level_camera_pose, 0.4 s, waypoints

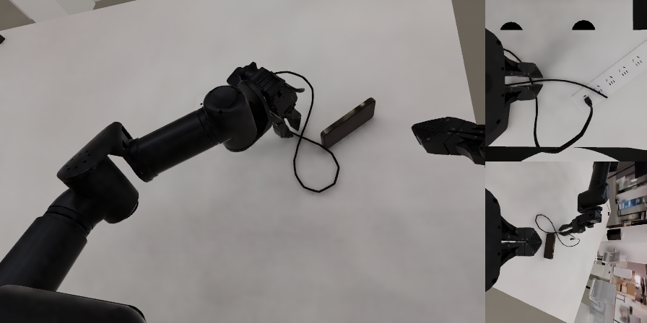R 160 499 262, -51 62 60, 77 0 64, 0. L -79 684 424, 9 99 8, 72 -12 68, 17. Camera 714, -27 86 44, 95 30 0
R540625315449562560577500564000 L480671356509599508572488568017

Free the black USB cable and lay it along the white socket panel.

L480676356508599508572488568015
